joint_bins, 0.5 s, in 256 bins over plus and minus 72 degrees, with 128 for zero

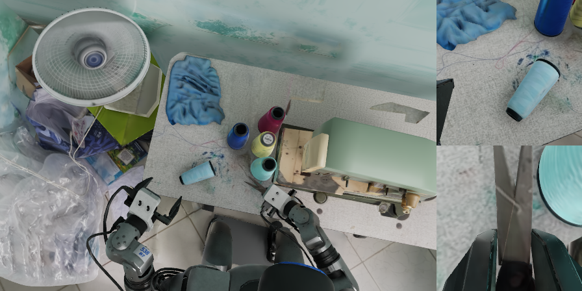R joints -19 -17 38 -8 -7 40 30, 224 12 30, 31 60 -74, 92 -39 6, 17. L joints 15 40 74 -48 -11 75 -82, 163 284 237, 77 -29 -57, -34 -94 2, 82. Camera 170 154 1052, 16 3 -99, 22 -98 0

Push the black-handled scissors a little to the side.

134 115 123 125 131 118 134 0 128 128 128 128 128 128 128 255
